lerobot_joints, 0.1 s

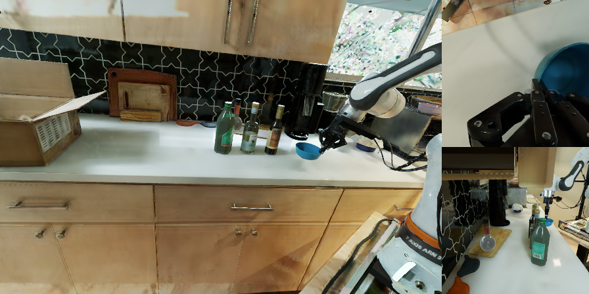R joints 34 -24 -70 -152 -11 148 20, 395 -197 88, 21 18 -96, 70 66 28, 3. Camera 51 663 445, 69 -57 -44, -59 -80 10
{"j1.pos": 33.7, "j2.pos": -24.2, "j3.pos": -69.8, "j4.pos": -151.8, "j5.pos": -11.2, "j6.pos": 148.4, "j7.pos": 20.0, "grip.pos": 3}

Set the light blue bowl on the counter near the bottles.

{"j1.pos": 35.2, "j2.pos": -22.1, "j3.pos": -65.4, "j4.pos": -153.6, "j5.pos": -9.4, "j6.pos": 151.0, "j7.pos": 25.4, "grip.pos": 1}
